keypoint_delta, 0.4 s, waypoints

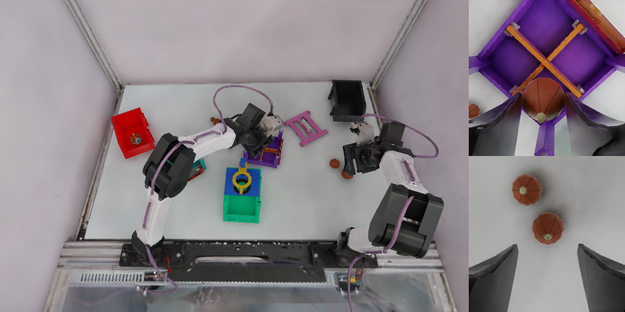R 394 881 460, -13 85 51, 97 0 25, 63. L 58 907 557, 46 81 36, 54 6 -84, 43. Camera 968, -2 87 50, 100 3 0

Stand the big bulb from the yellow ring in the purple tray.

R500500500496500498505500501 L498519498471502530518508458
